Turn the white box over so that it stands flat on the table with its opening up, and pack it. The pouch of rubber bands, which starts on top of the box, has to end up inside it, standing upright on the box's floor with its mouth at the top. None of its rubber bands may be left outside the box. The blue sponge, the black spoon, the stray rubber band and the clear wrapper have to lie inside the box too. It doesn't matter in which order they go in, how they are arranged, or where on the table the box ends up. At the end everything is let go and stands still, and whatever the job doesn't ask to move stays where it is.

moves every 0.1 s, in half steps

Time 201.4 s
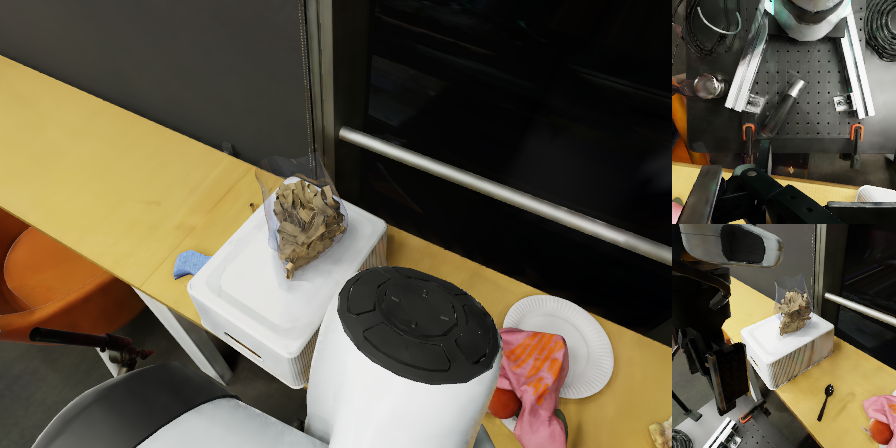C554 R502630248490597477407500538088e460564155

R493500529502492501483
R486498558503484503483
R480498584505478504484
R474494603507474504494
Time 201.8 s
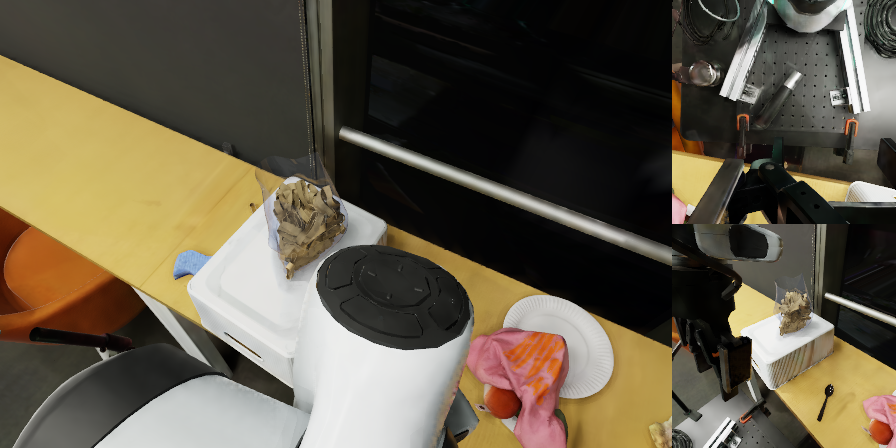C554 R500630254492597478405499532071e463563157

R474492611506472506500
R476490612506472506500
R476488612506472508500
R477488614508472509500
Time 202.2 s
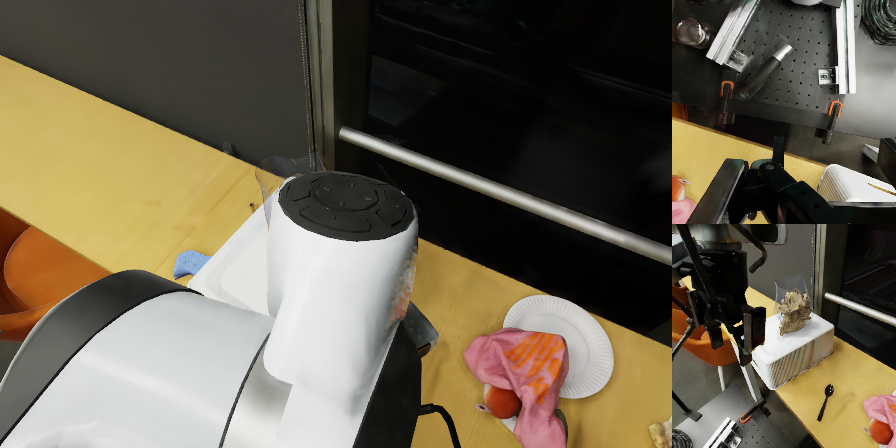C554 R496630268493598480402497519071e468557166

R476488612508472509500
R476488612508472507500
R475488614508472507500
R473488613508472507500
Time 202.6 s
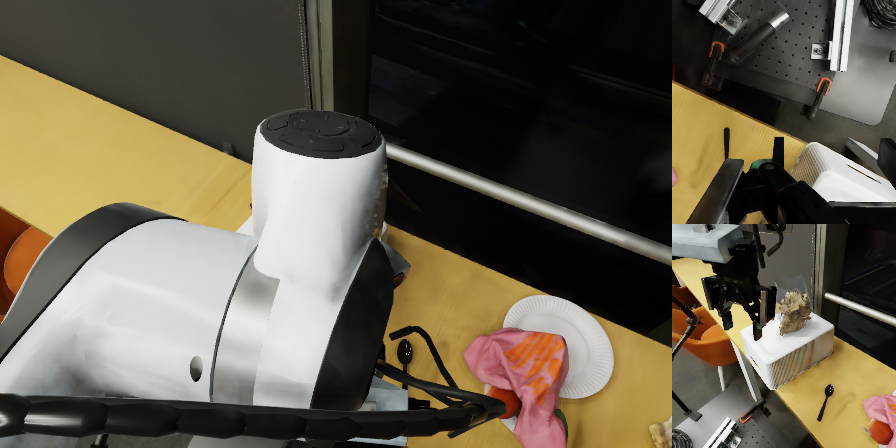C554 R493630282493598483400494505071e472554177

R473490613508472509500
R473490615506472508500
R473490613506472508500
R475490616508472507500
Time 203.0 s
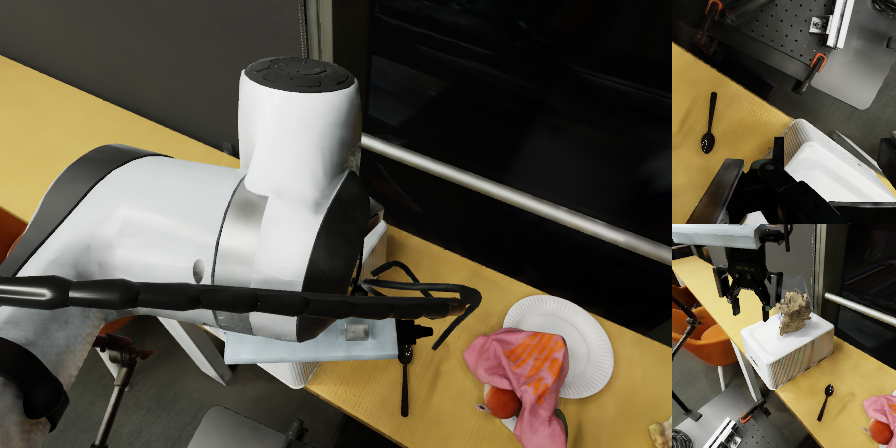C554 R490629296493599485401492492071e475552188

R474490618508472507500
R473490615508472509500
R473488615508472509500
R472488617508472509500
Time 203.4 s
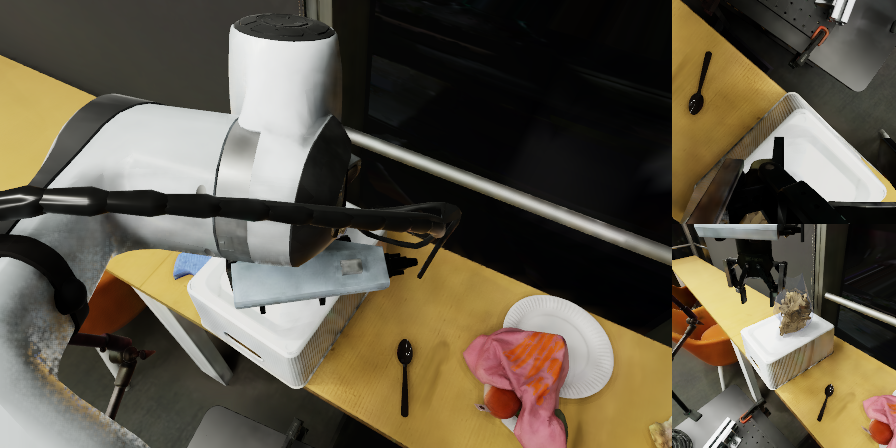C554 R486629310493599487403490479071e477551200

R473488615508472507500
R472490617508472507500
R472490617508472509500
R472490617510472509500
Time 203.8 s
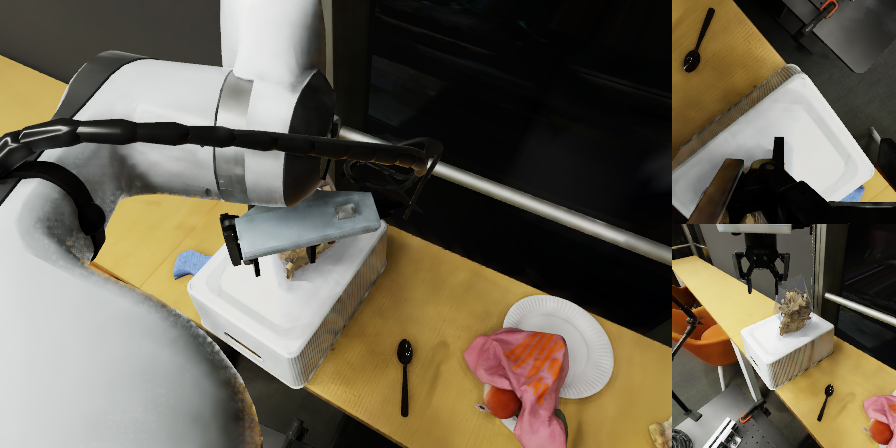C554 R483629324493599489407489466071e479552212

R472490617510472509500
R471492619508472507500
R472492617508474507500
R472498617506478506500
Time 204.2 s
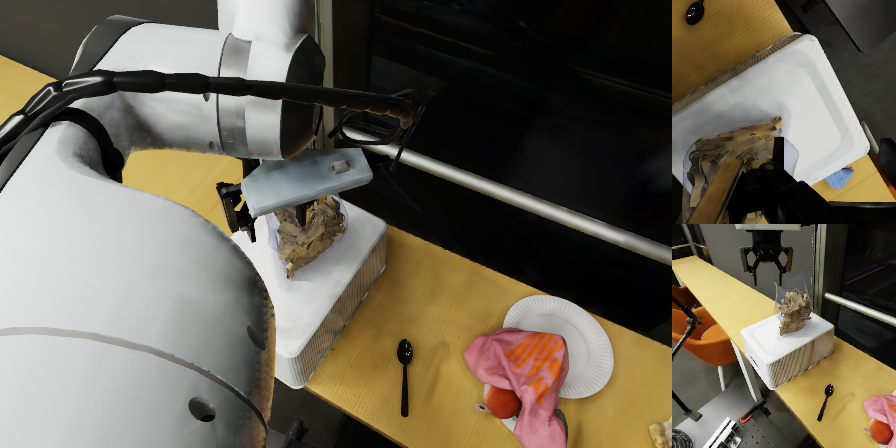C554 R479629338492599492412489454071e480556224

R475504616505482506500
R477506608505484506500
R483504583503488503500
R487504569501492503500
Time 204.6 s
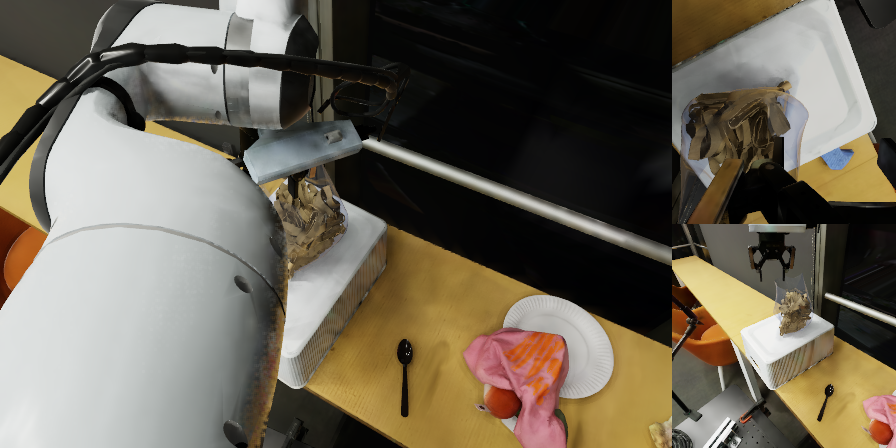C554 R475632352490599494415488449071e481561235

R490502558500494500500
R492500552
R493498544
R494498538
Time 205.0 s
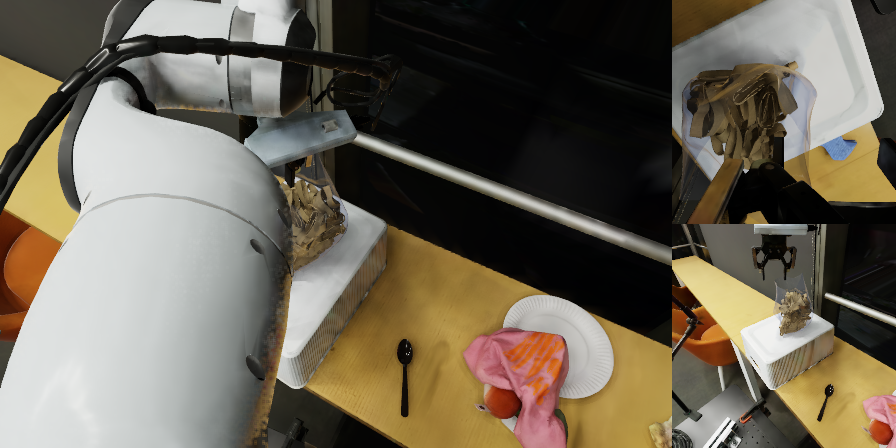C554 R474633358489599494416487448071e481565242

R497498530
R500496527
R501496525
R499496523
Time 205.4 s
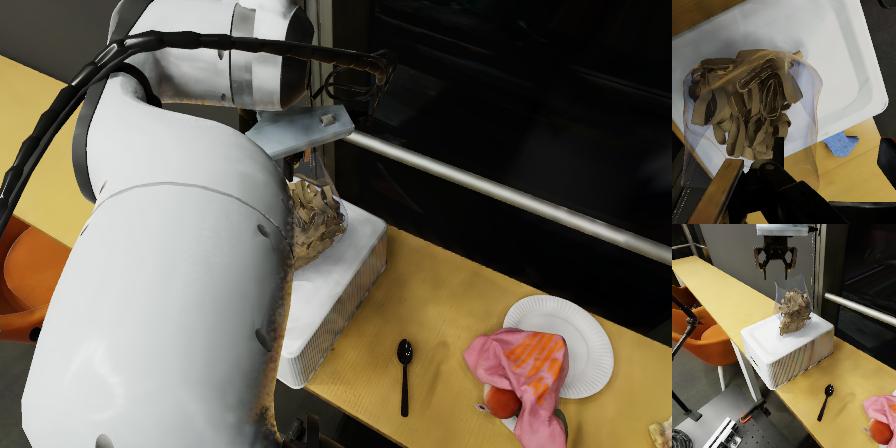C554 R473634362489599494416487447071e481567245

R500496521
R500494515
R501492511
R502490507
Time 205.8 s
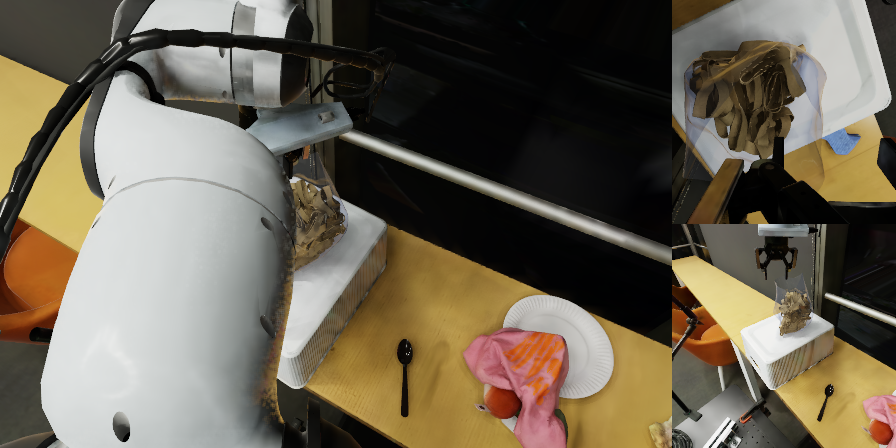C554 R472635364489599494416487447071e481569247

R503488503
R504490501
R504490501
R501492503
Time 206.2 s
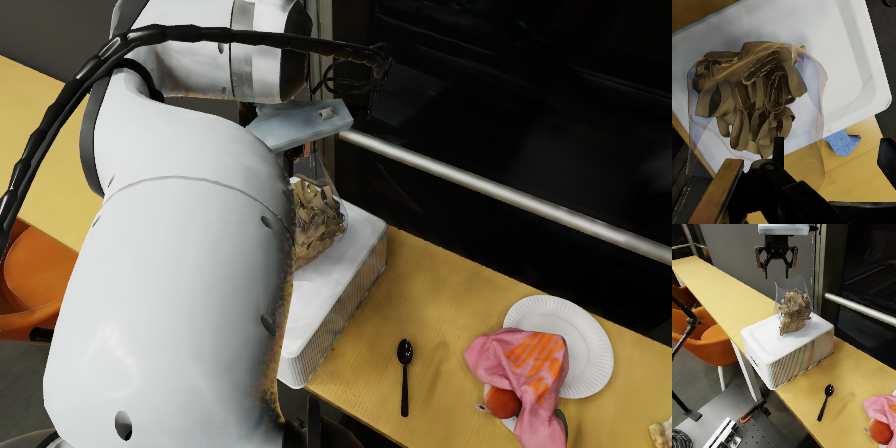C554 R473634364489599494416488446071e481569248

R501494503
hold
hold
hold
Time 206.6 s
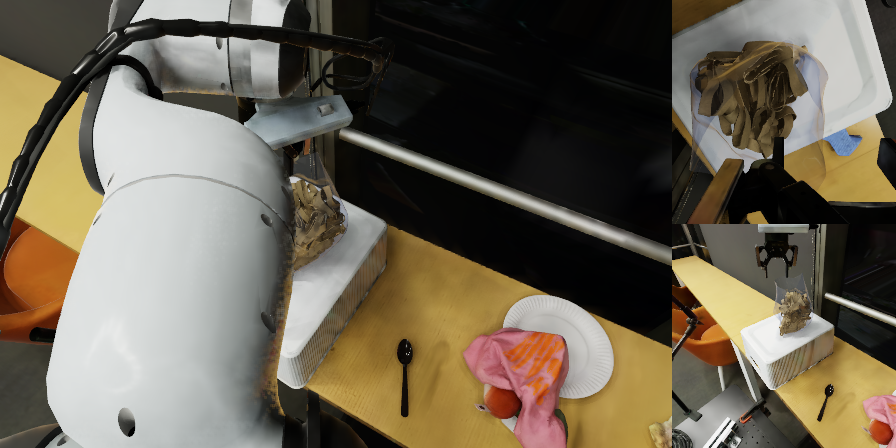C554 R473634364490599493416488447071e481570249

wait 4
R494528498
R490550499500502500500
R486566498500504500500
R489556501
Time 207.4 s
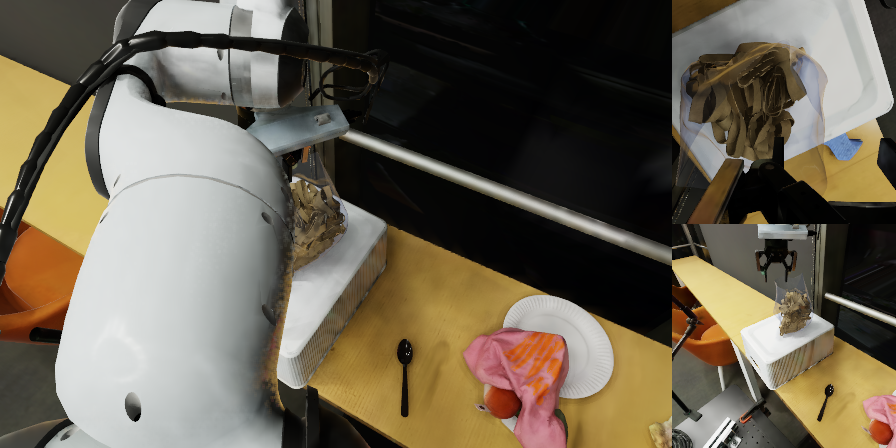C554 R472639364490599491416487448071e481570249

R491552501
R493544502506504502500
R494538500506504500500
R494536500506504502500
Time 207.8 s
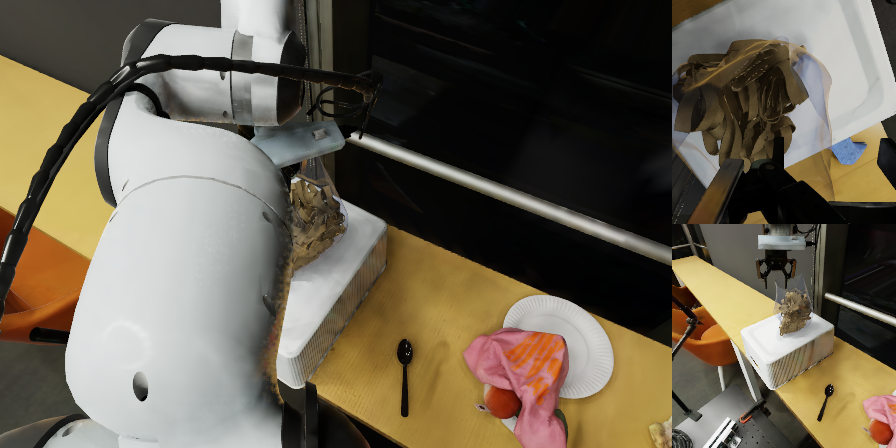C554 R471645364490599491415487449071e481571250

R494530498
R494528498
R494526498
R494526500
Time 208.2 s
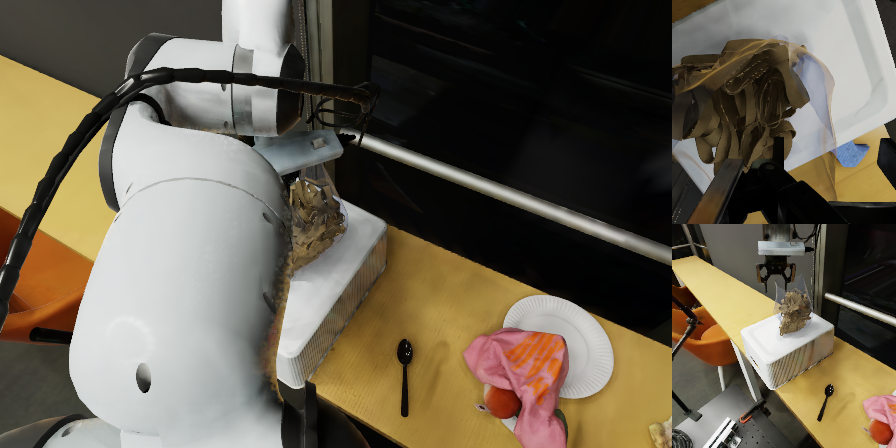C554 R470648364490599491415487449071e480571250

R494524500
R494518500
R496512501
R497508501
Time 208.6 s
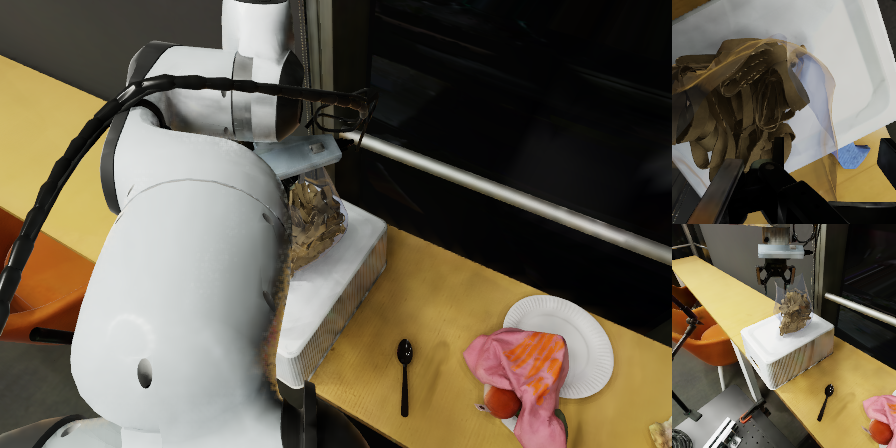C554 R470650364490599491415487449071e480571250

R497508501
R497506501
R497506501
R499506497
R497502495
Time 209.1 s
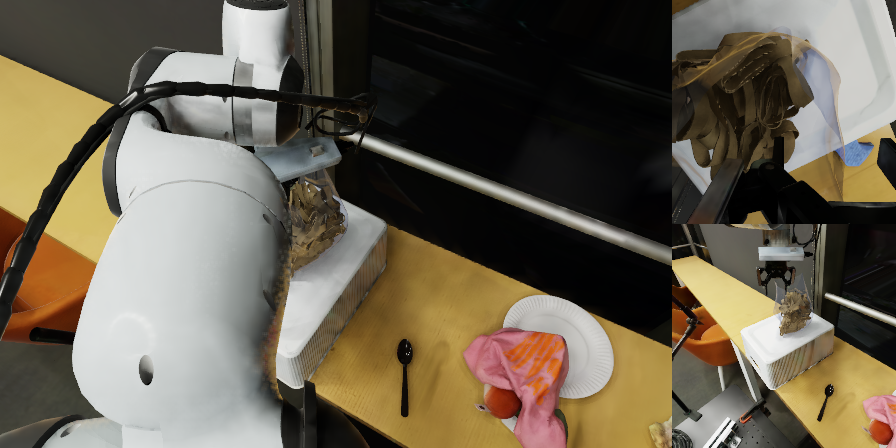C554 R470652365490599493415488449071e480571250

R499496491
R499492491
R500492494
R501494496
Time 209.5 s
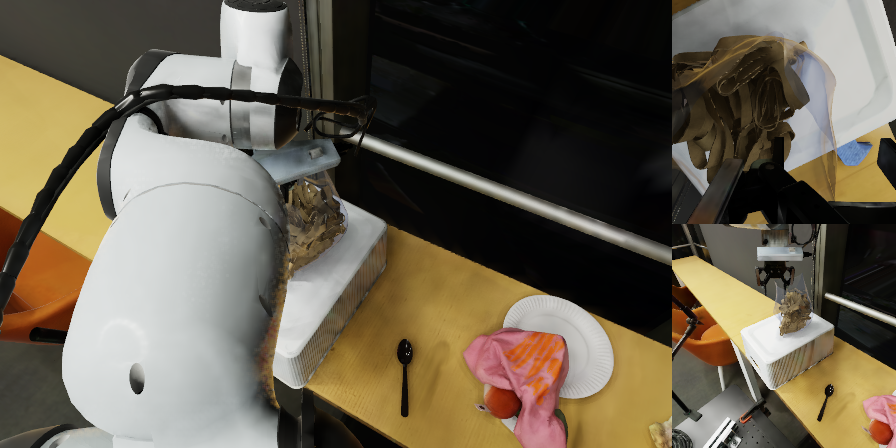C554 R469651364489599494415488449071e480570248

R502500501
R504504501
R503504503
R503504503
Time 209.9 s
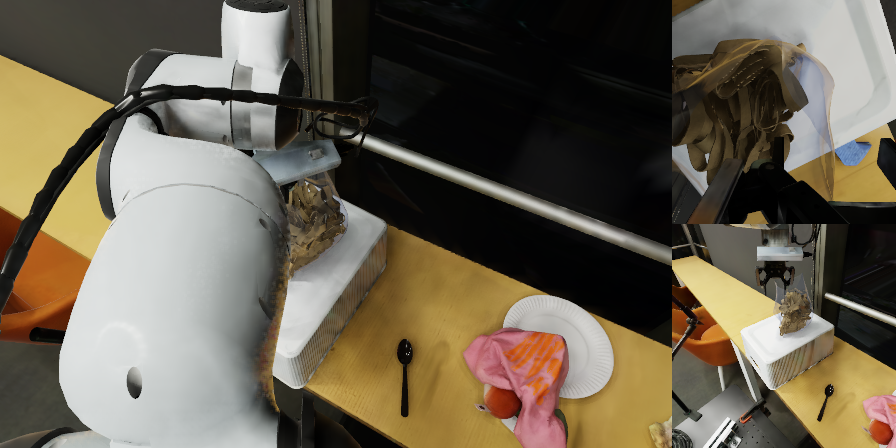C554 R469651363489599494414487450071e480569248

R501502504
R499502504
R499502504
R499502504
R499502504
R499502504
R499502504
R499502504
R499502504
R499502504500500500460
R499500504500500500460
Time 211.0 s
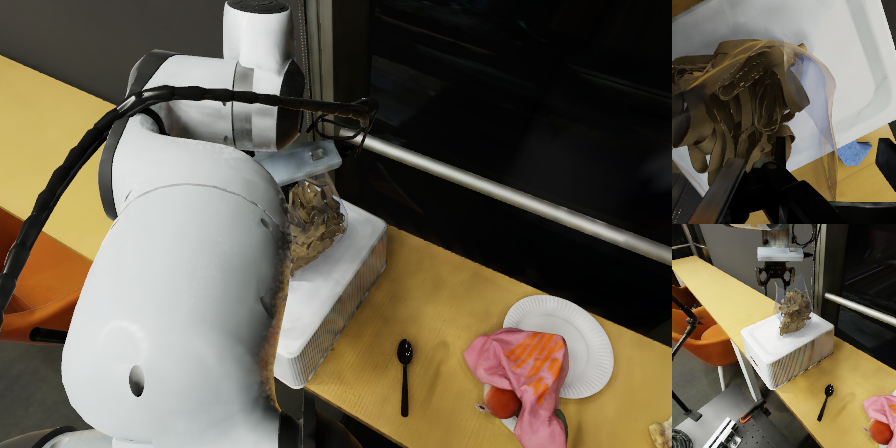C554 R470651363489599494414487450064e480569248

R499500504500500500460
R499498504500500500460
R499498504500500500460
R499498504500500500460
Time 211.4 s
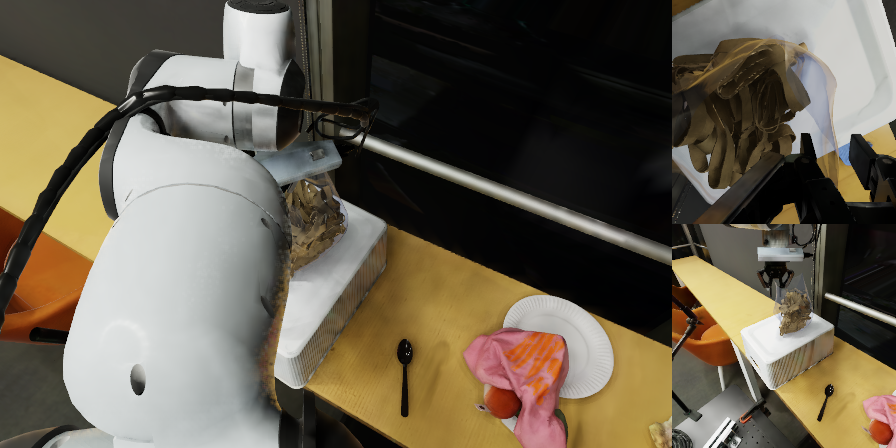C554 R470651364489599494414487450028e480569248

R499498502500500500468
R498500499498500499477
R498500499498500499486
R499500497499500497494
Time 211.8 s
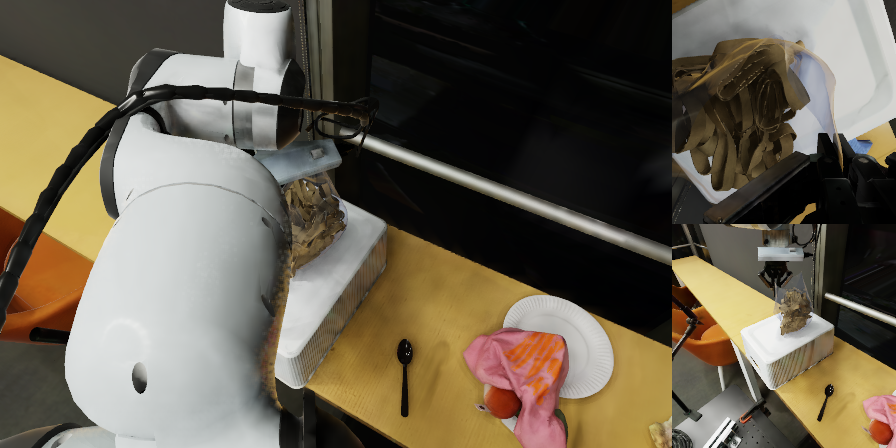C554 R469651364489599494414487450007e480570249

R501500498499500497494
R511458497499502497494
R524418497499504497494
R554418496499510497494
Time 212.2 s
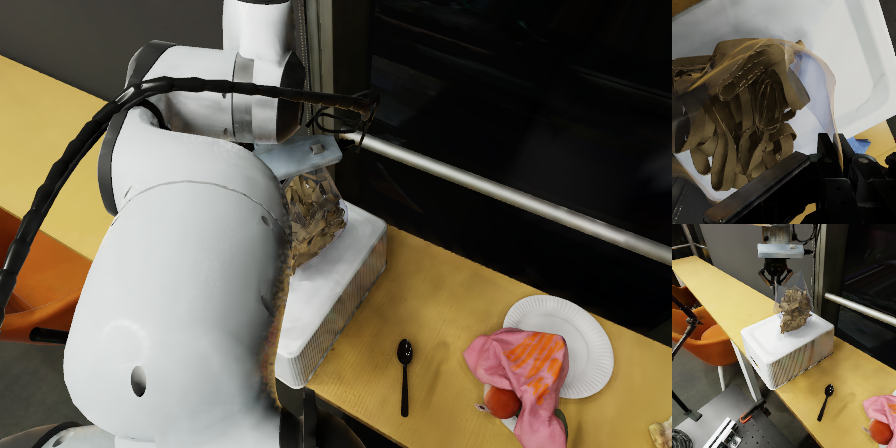C554 R470647364489599494414487450007e481570249

R583432494501516498494
R604458490501520498494
R582476486498518499494
R579482481497518501494
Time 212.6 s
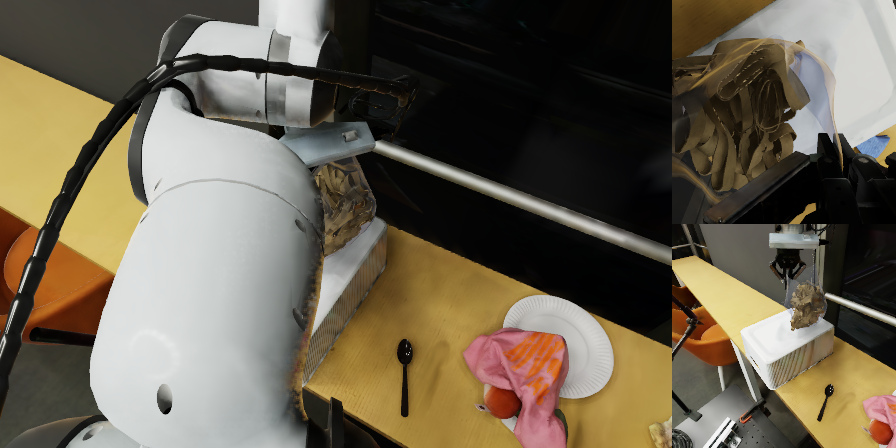C554 R483643365490599495411488457007e484570248

R577482482497518501494
R585480482499520502494
R568480483499516502494
R572480485499518502494
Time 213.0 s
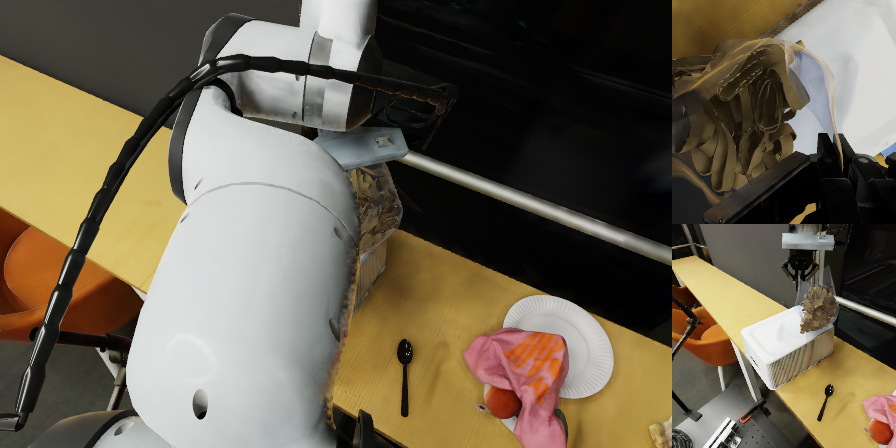C554 R495643364489599496408488464007e487570248

R576480486499518502494
R588480487499520502494
R569480488499516502494
R574482490499518502494
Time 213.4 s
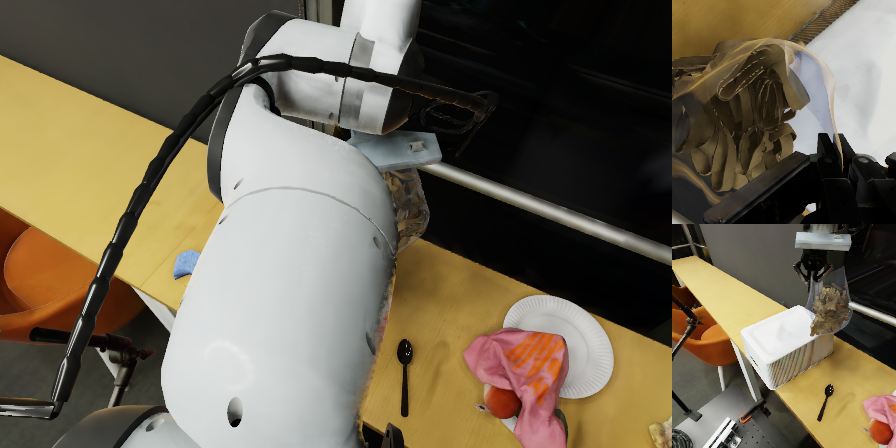C554 R506642363489599497405489471007e490570248

R576484490499518502494
R586486491497520501494
R569486492497516501494
R573486495499518502494
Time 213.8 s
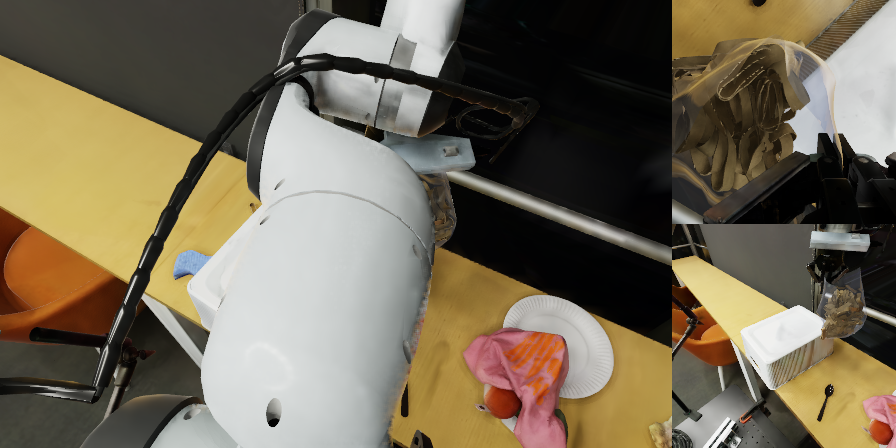C554 R518642363489599497403489477007e493572249

R576486497499520502494
R587484496499522502494
R571484495499518502494
R575484494499518504494
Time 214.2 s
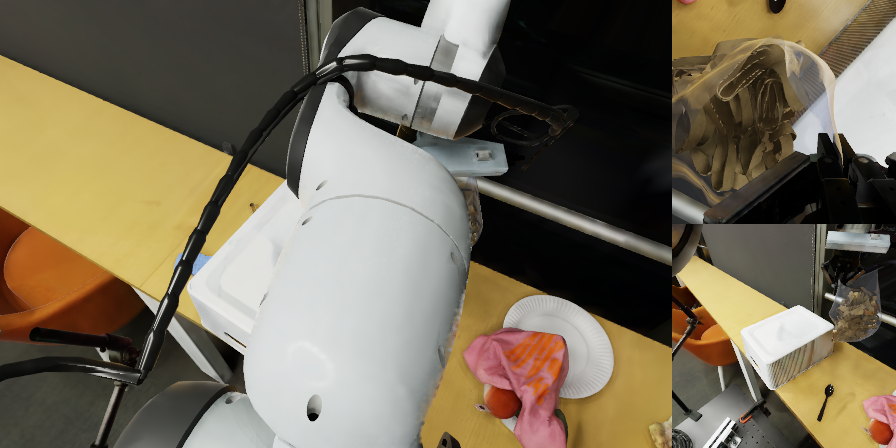C554 R529643362489599498402489485007e496574250

R579486495499520504494
R589488496499522502494
R572488497499518502494
R572500497499518502494
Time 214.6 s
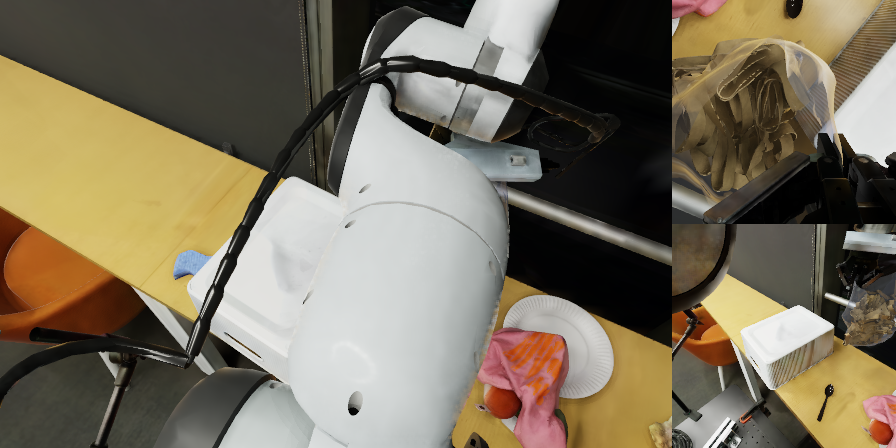C554 R540643362489599499401488492007e501578252

R574508498499518502494
R583518496499520502494
R566512497499516502494
R558526497499516502494
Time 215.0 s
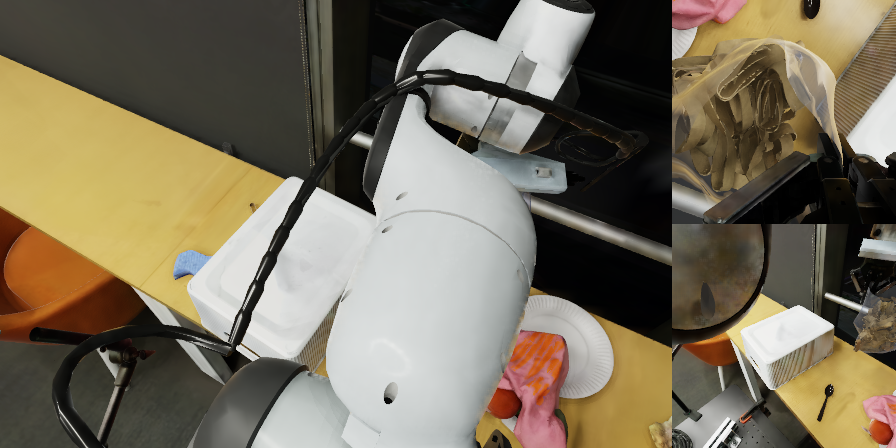C554 R551648361488599499401488499007e505582254

R549540496501514503494
R549554498501514503494
R541540502502512501494
R533550502504510499494
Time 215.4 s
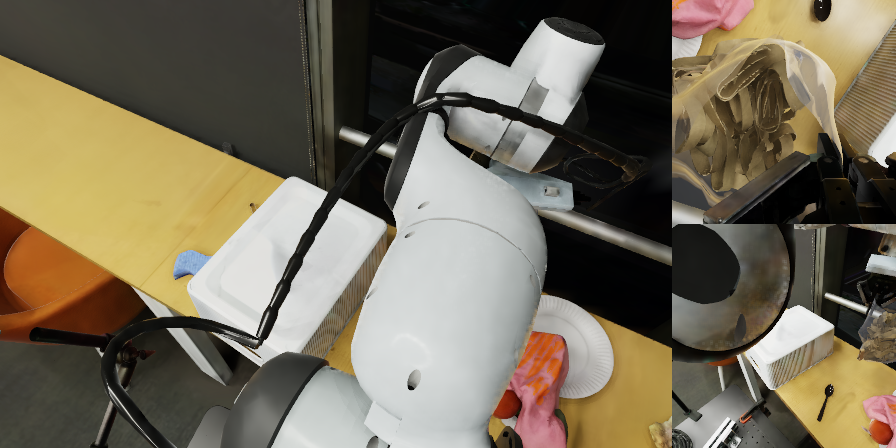C554 R556657361487599498401487503007e508586256

R524558503504508499494
R520570504504508499494
R515554498504508499494
R512560495504506499494
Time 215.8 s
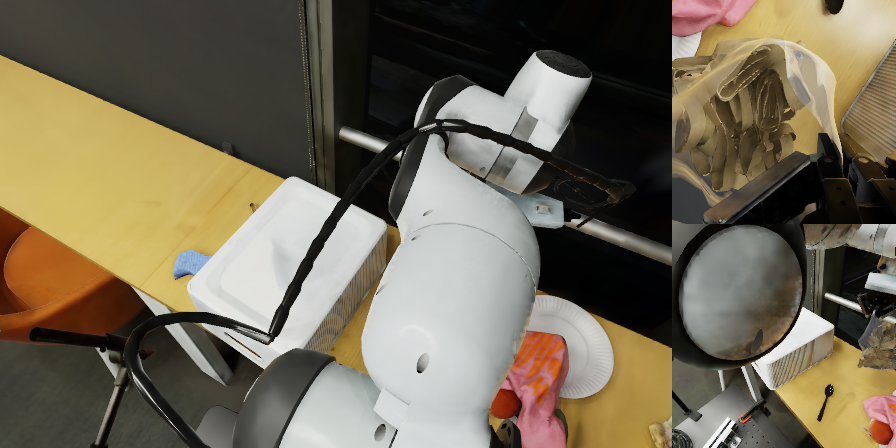C554 R558668362487599498401487504007e509589258

R511564493504506499494
R509568492504504499494
R507554492
R505548491
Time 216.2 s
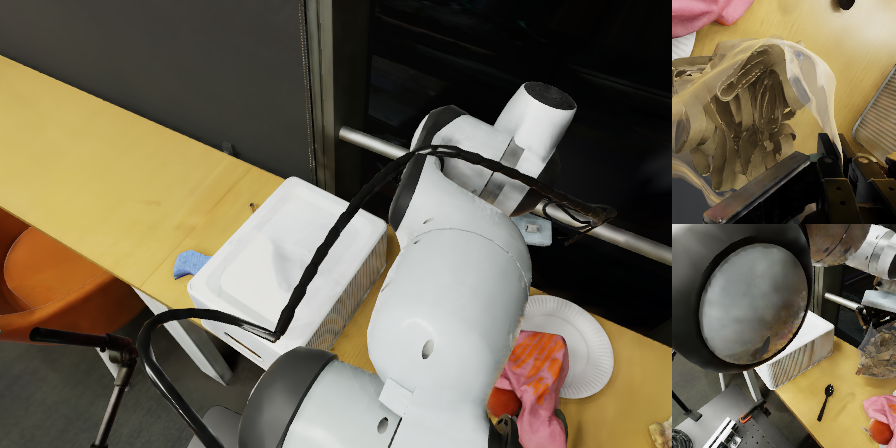C554 R559679362488599498401488506007e509591259

R504538493
R504532495
R504526495
R503520497
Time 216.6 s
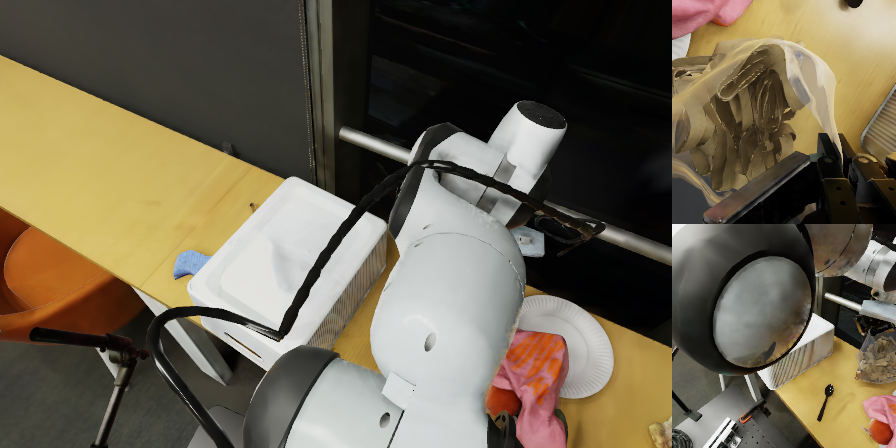C554 R559686361488599498401488507007e510592260

R503514497
R503510497
R501508496
R501508496
